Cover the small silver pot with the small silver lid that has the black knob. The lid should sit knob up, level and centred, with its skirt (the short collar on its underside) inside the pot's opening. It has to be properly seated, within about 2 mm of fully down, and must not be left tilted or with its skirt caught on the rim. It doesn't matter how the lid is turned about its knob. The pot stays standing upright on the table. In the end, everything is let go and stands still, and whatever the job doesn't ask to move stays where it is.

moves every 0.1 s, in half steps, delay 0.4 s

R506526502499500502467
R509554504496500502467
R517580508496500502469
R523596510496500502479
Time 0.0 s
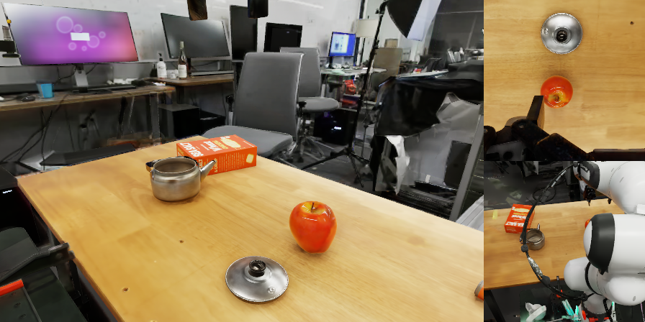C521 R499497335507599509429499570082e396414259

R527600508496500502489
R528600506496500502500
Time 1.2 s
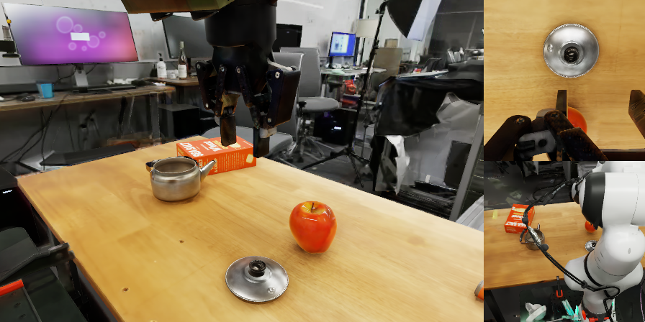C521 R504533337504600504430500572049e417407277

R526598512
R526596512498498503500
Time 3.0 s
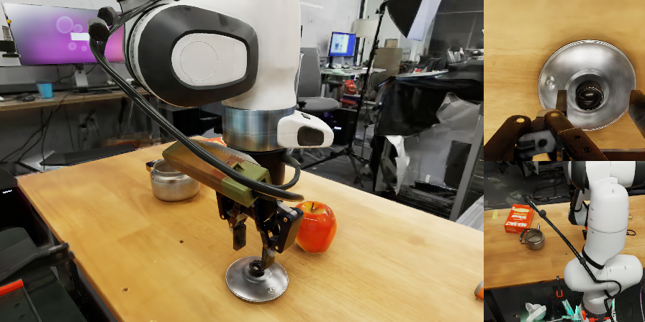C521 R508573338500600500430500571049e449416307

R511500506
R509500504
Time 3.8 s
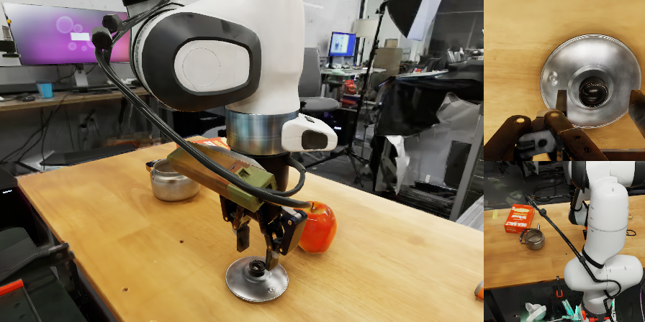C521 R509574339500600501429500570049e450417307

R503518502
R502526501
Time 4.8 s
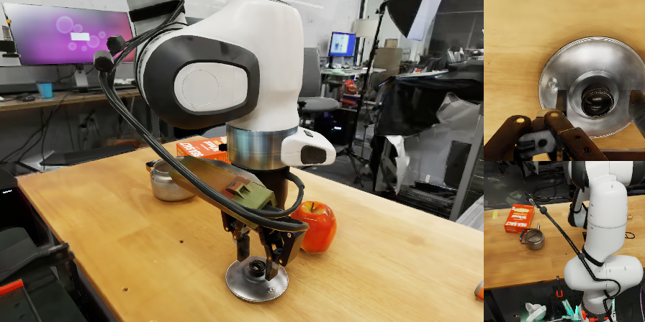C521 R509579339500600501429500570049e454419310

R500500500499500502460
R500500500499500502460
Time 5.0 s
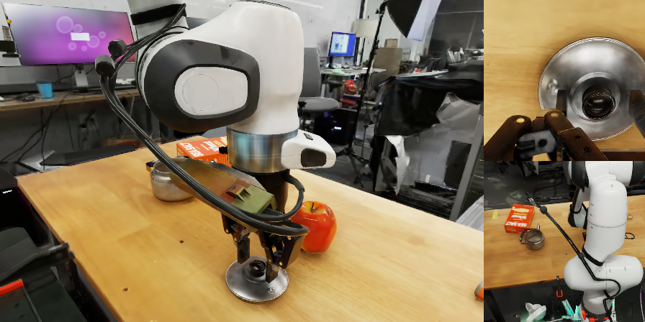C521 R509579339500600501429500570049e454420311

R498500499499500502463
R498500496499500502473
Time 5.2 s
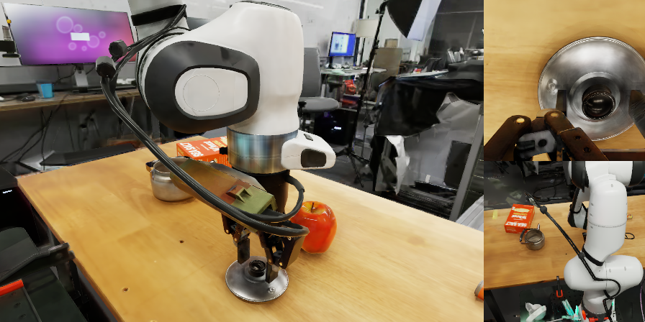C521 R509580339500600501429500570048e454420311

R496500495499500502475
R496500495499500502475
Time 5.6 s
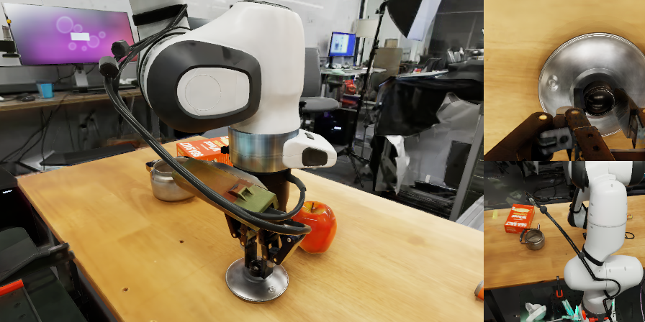C521 R510579340500600501429500570025e454420311

R496500495
R496500495
R496500495
R496476495
R496452495
R497410500
R498370509
R486348532
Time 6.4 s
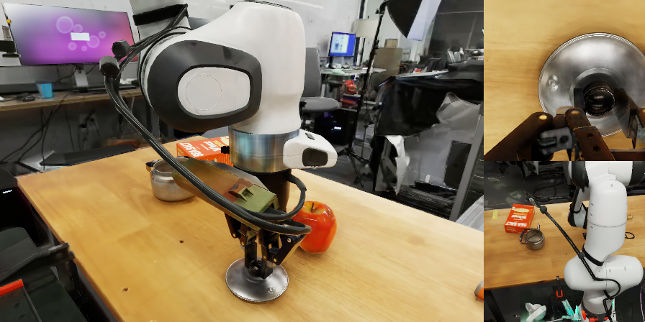C521 R510579339500600501429499570025e454420311

R470340553504504495490
R454378571505504494490
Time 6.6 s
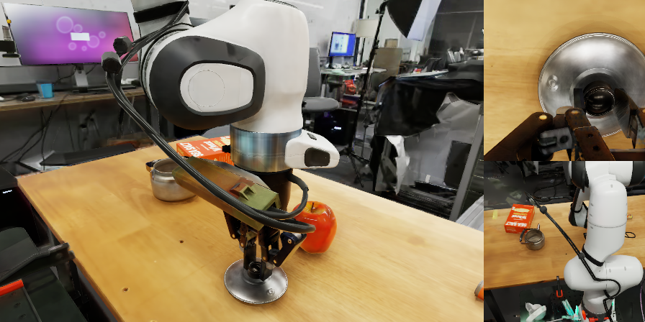C521 R510578338498600499429499570025e453419310

R443418582505504494490
R439454584504504495480
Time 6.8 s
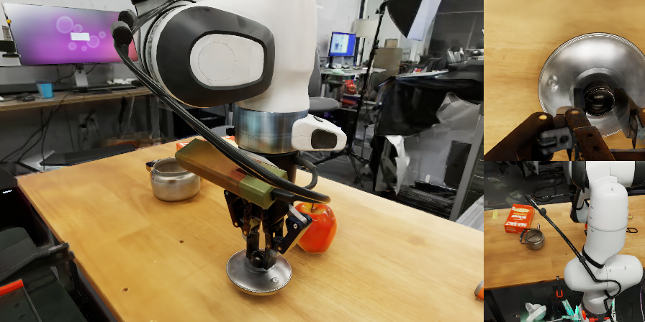C521 R511571338498600498428499569025e448416306

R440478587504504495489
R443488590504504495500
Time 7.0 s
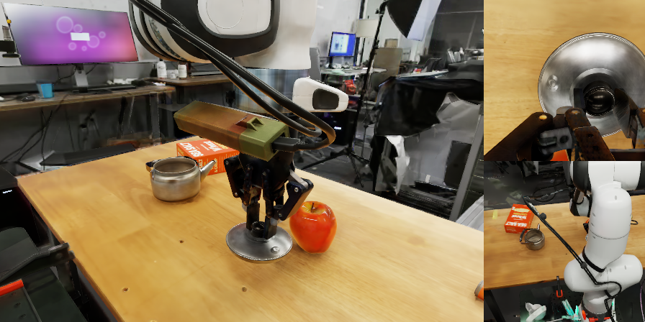C521 R510560342498600499428499569022e442412300

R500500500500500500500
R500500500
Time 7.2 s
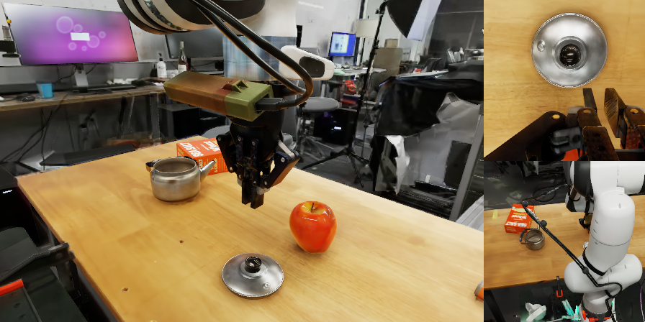C521 R506554348499600500428499569007e437410297

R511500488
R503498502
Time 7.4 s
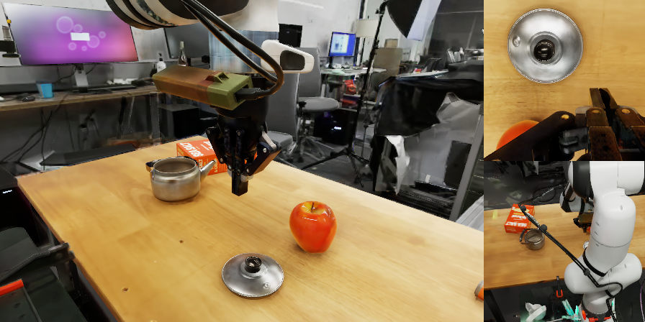C521 R501553353499600500428499569000e435410297

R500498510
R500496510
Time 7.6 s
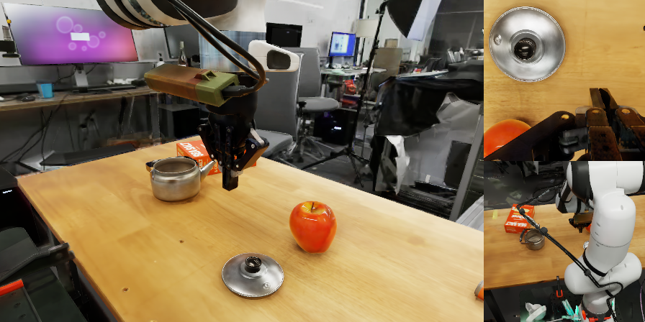C521 R499553355498600500428499569000e435410298

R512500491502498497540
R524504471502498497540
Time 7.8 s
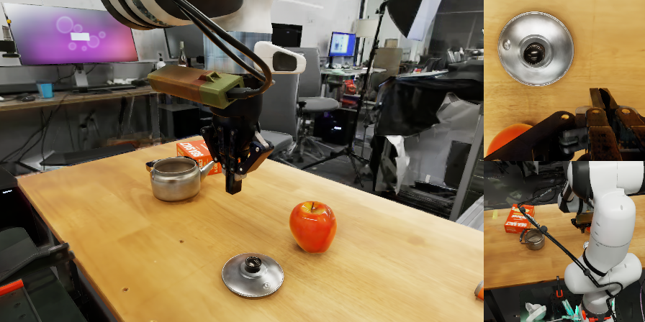C521 R500554354498600500428499570000e435410298

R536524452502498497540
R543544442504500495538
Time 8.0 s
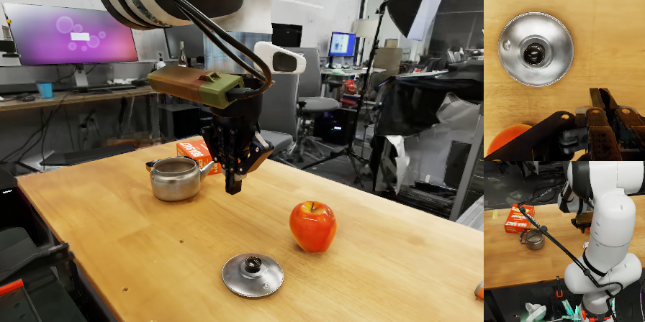C521 R500554354498600500428499570000e435410298

R539548452505500494529
R528558469505500494520
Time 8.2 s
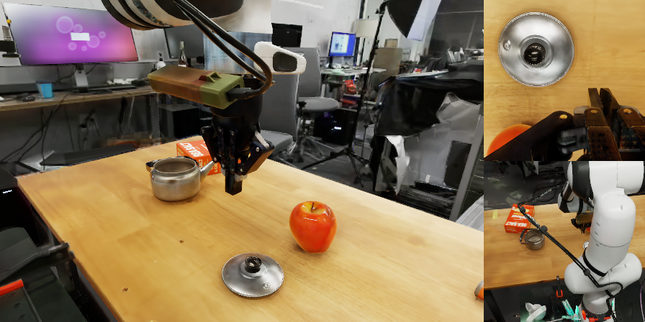C521 R501554353497600499428499570011e435410297

R521558486504500495511
R518556496504500495500
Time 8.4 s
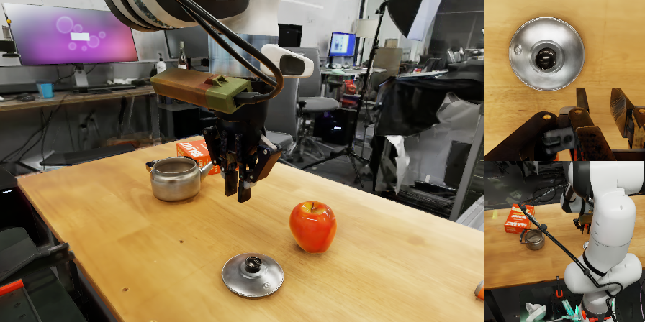C521 R503555349497600499428499569025e436410297

R517548500502500494500
R518538503503500492500
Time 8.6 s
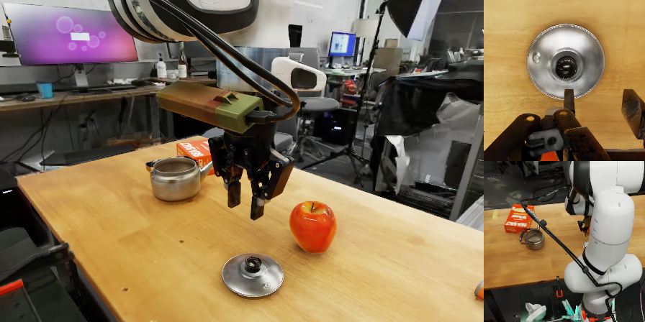C521 R505559344498600499428499570043e438411299

R515530506505500494500
R516524509505500494500
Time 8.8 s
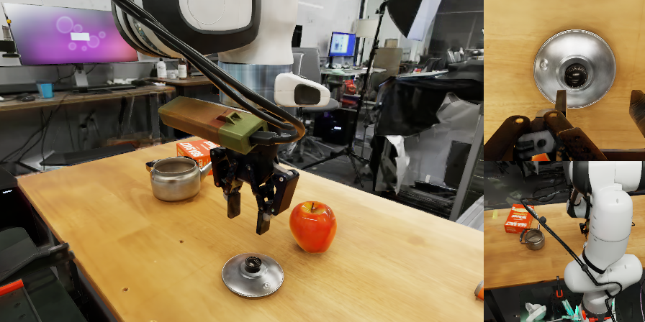C521 R506563342498600499428499569050e441412301

R514520511505500494500
R513520512504500495500
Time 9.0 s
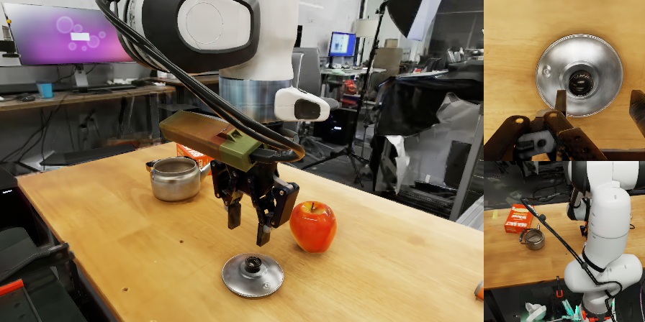C521 R506567341498600499428499569050e443413303

R512520514505500496500
R514520515505500496500
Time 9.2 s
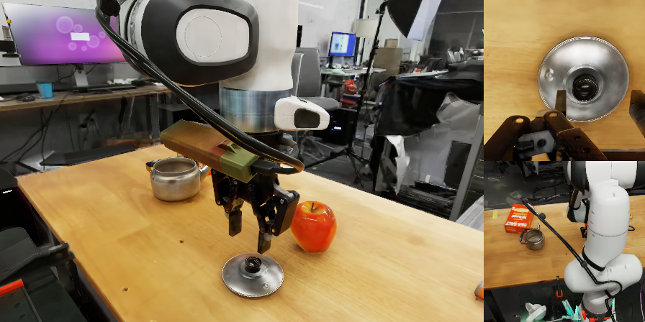C521 R506569341498600499428500569050e445414305

R515516514505500494500
R515510514505500494500
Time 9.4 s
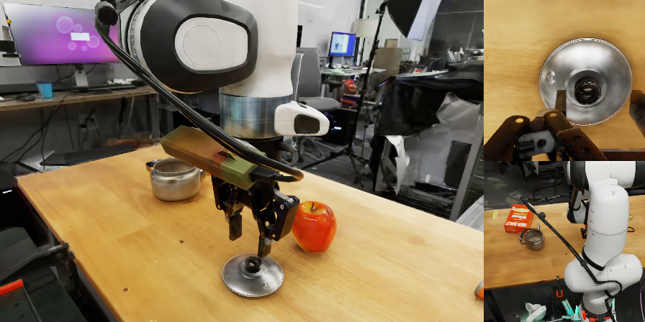C521 R506570340499600499428500569050e446415306

R515504514505500494500
R514500515504500495500
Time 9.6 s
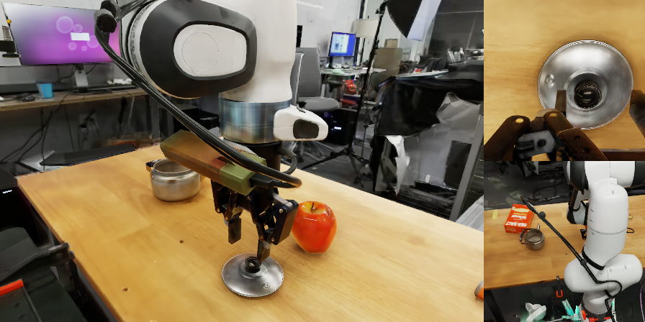C521 R506572340498600499428500569050e447415307

R514498515504500495500
R512498514504500495500
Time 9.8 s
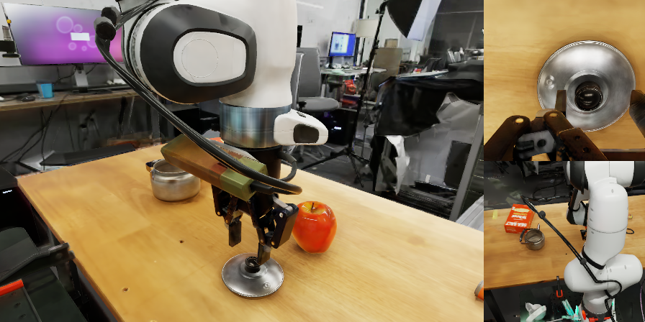C521 R506573340498600499428500569050e448416308

R512500511
R507502508
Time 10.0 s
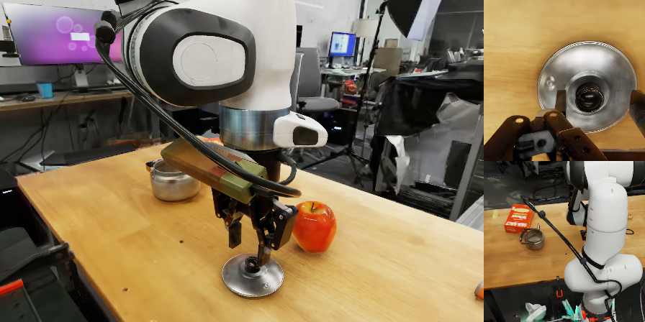C521 R506574340499600499428500569050e448416308

R503502502
hold
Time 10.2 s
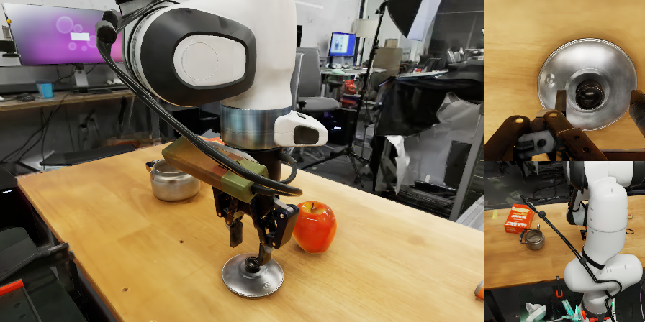C521 R507573341499600499428500569050e448416308

hold
hold
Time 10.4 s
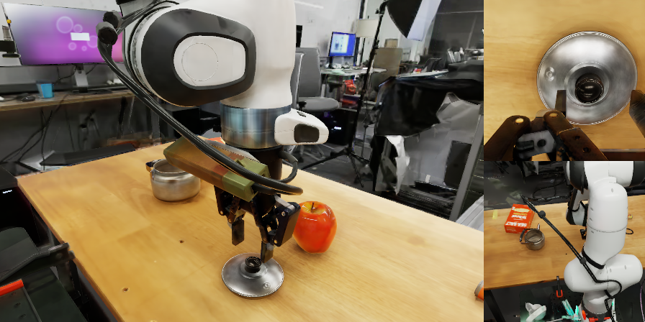C521 R508573342500600500428500569050e448416308

hold
R500508500
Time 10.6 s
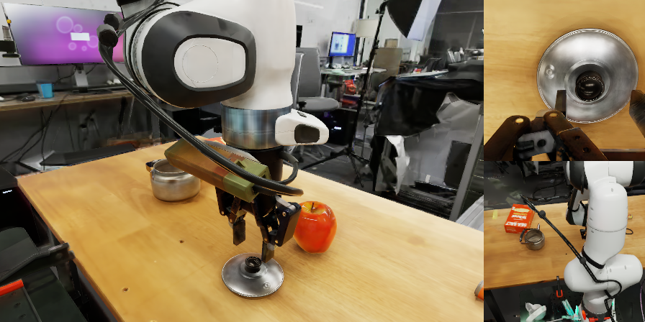C521 R508573342501600500428500569050e449417308

R502516501
R502520501
R503522500
R503524500
R503518500
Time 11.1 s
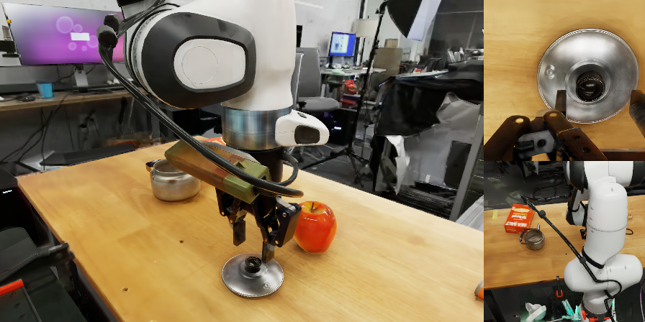C521 R508574342501600501428500569050e449417309

R502516501
R502514501
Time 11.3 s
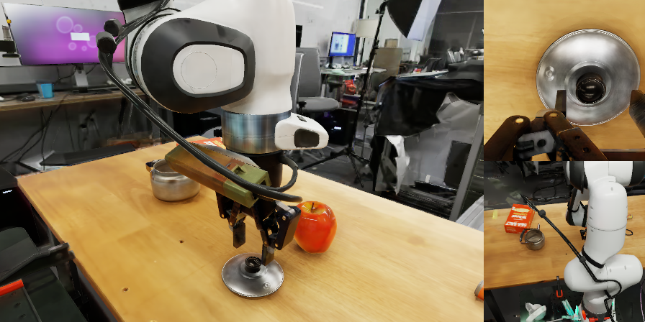C521 R508575342501600501428500569050e450417309

R502512501
R500510500
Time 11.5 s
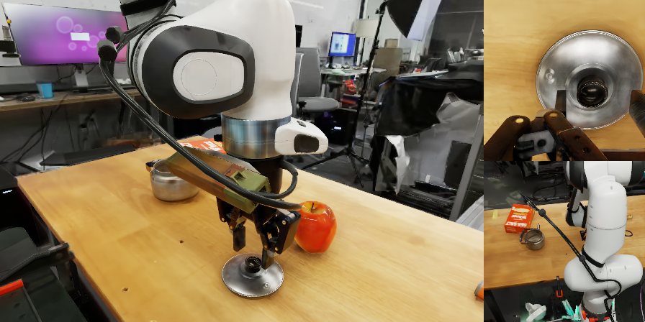C521 R508577342501600501428500569050e451418310

R500506500
hold
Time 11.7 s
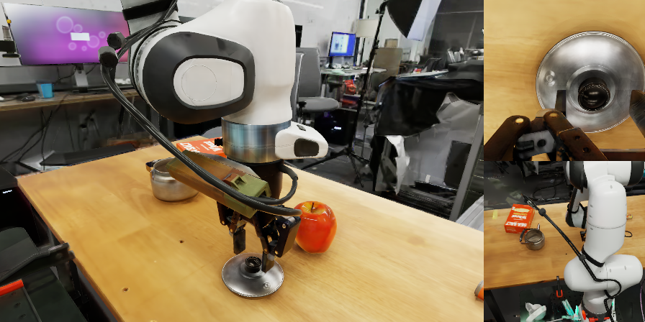C521 R508578342501600501428500569050e452419311

R502500501500500500460
R502500501500500500460
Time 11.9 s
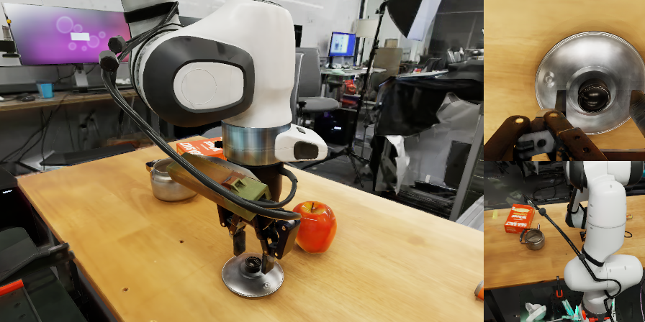C521 R508579342501600501428500569050e453420311

R500500500500500500460
R500500500500500500462
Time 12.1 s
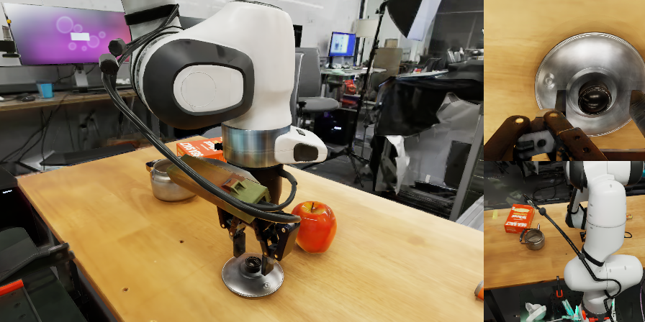C521 R508579342501600500428500569050e453420312

R500500500500500500472
R498500499500500500475
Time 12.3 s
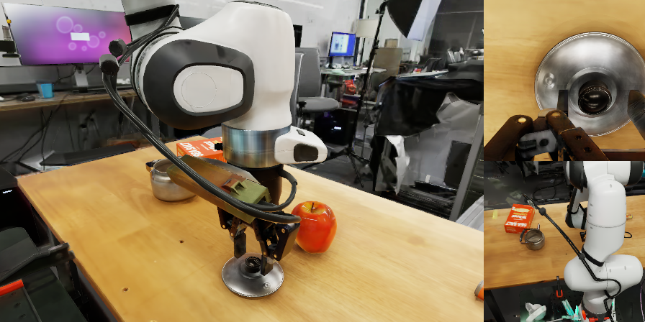C521 R508579342501600500428500569042e453420312

R498500499500500500475
R498500499500500500475
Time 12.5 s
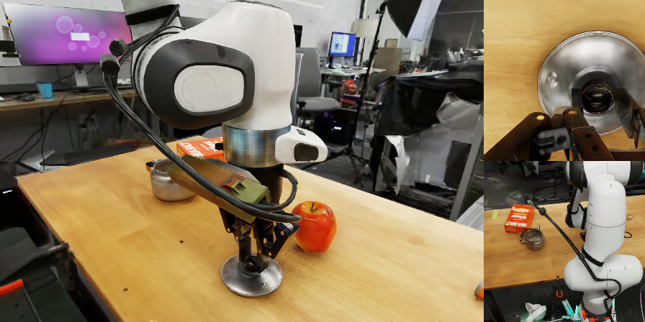C521 R508579342501600501428500569026e453420312

hold
hold
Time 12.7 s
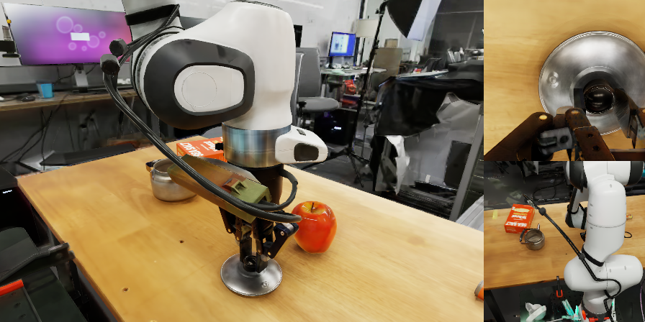C521 R508579342501600501428500569025e453420312

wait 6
R498480499
R498460499
R498420499
R497384498
R484356511
R471340526
R451370546
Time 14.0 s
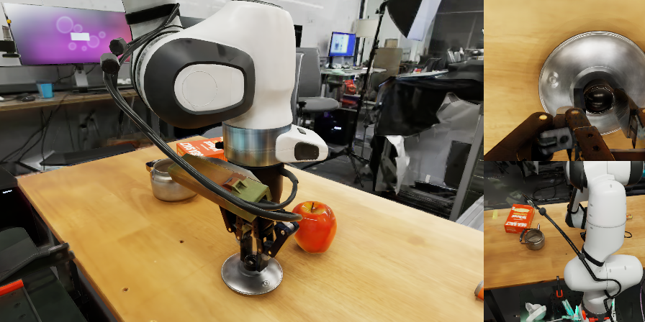C521 R509578343501600501428500569025e452419311

R440406560502504501490
R435442564
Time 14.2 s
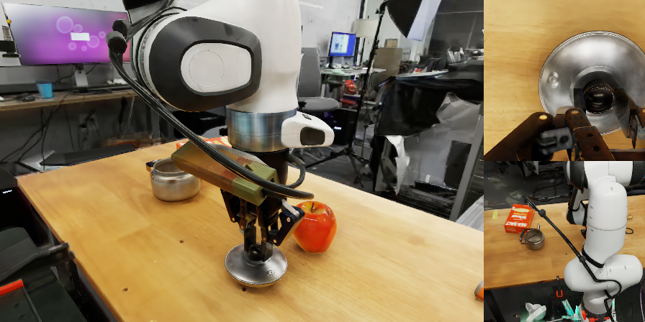C521 R510572343501600501427500568025e449416308

R437470568500504500490
R439486572
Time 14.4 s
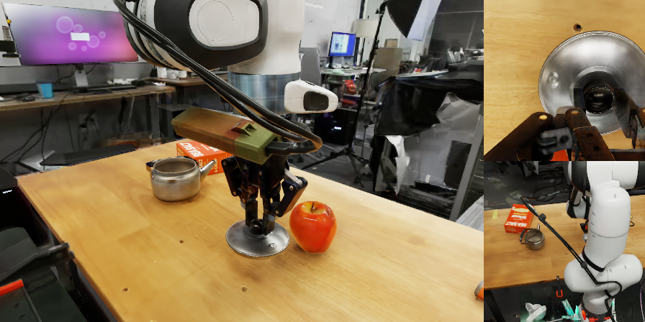C521 R510562346501600501427500568025e442413302

R442490574
R447490578498506499490
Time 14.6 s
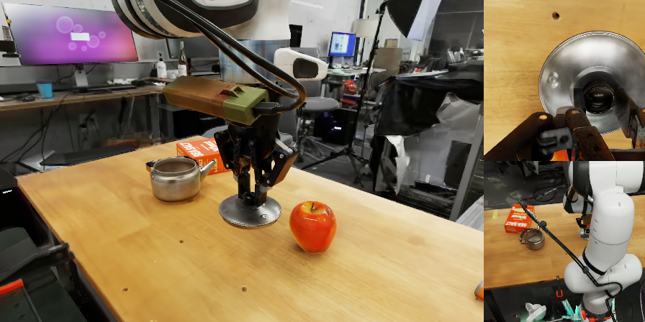C521 R506554351501600503427499568025e437410298

R452490584500506497490
R456494585500506497490
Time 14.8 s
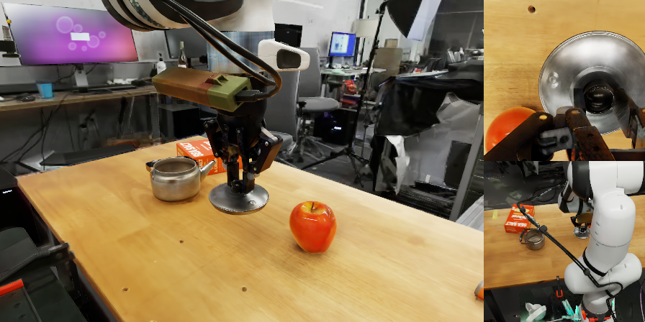C521 R502553357501600504426498568025e435410298

R460496587500504497490
R461500588500504497490
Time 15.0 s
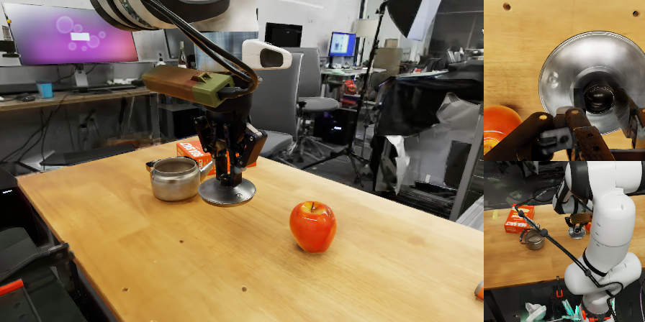C521 R497553363501600504426498568025e434410299

R462500591501506496490
R463502592501506496490
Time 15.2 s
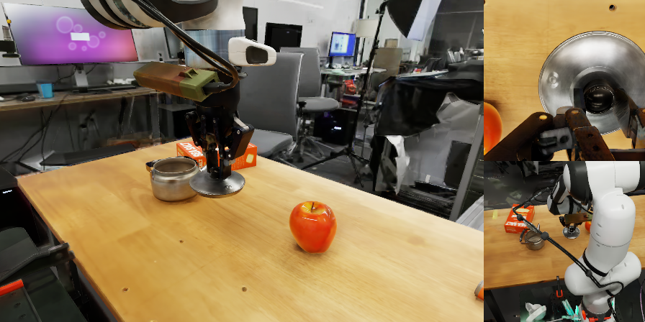C521 R493552369501600505427497568025e433410300

R462502594501504496490
R463502592
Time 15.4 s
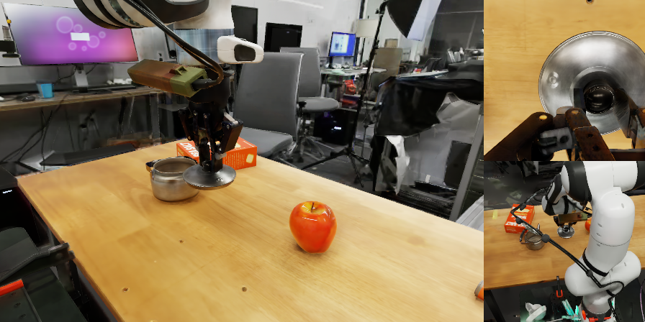C521 R489552375501600506426497568025e433410302

R463500592501504496490
R463500592501506496490
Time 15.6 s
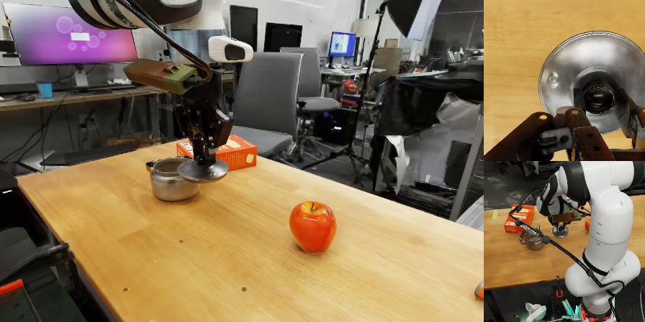C521 R485552381502600507427496568025e433411304

R463500592501506496490
R477502568501504496490
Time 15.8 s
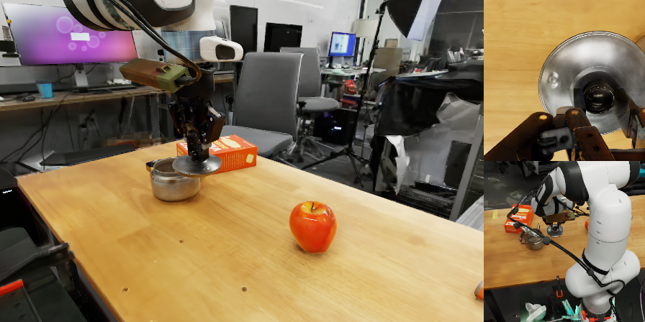C521 R482552388502600508427496568025e433411307

R480504563501504496490
R484504555501504496490
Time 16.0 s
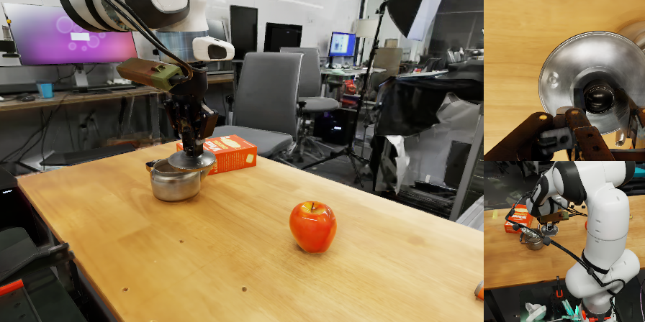C521 R478552394502600509426496568025e433412310

R485502554499504494490
R484502551499504494490
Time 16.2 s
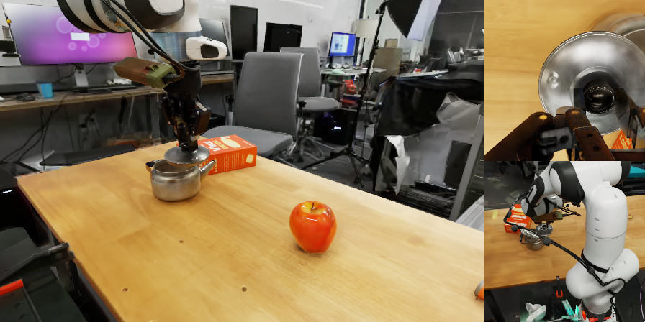C521 R475552400502599510427495568025e433413312

R486502545498504496490
R493502532498506496490
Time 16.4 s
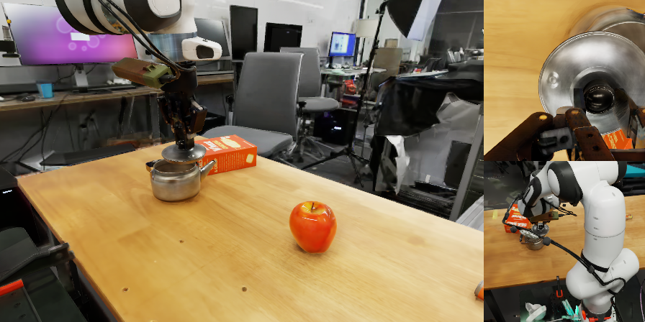C521 R473552404502599511427495568025e433414314

R498504526498506496490
R499504522498504496490
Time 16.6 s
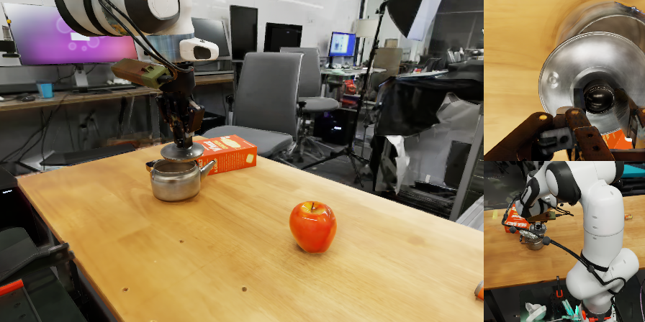C521 R471552408503599511426495568025e434415316

R497506520501504496490
R496506522501504496490
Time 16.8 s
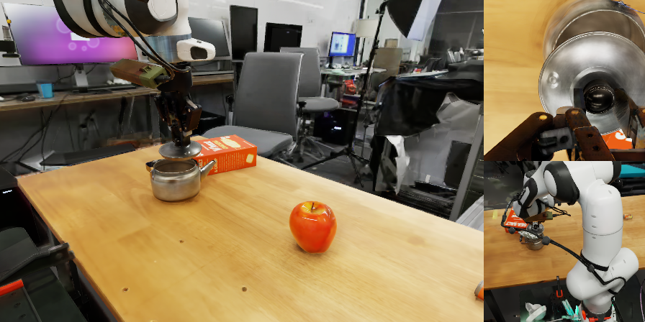C521 R470553410503599512427494568025e434416318

R495506524501504496490
R495506524499504494490
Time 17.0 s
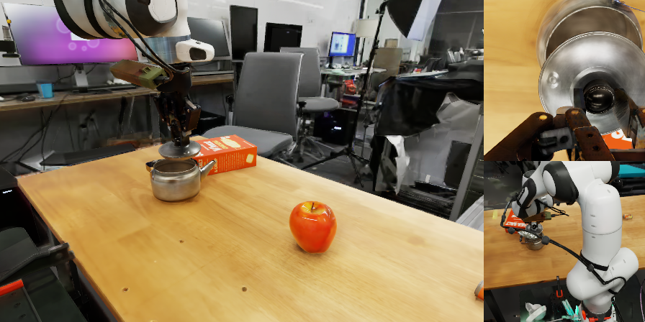C521 R469553412503599512427494568025e434416319

R497502520499504494490
R499500514498504496490
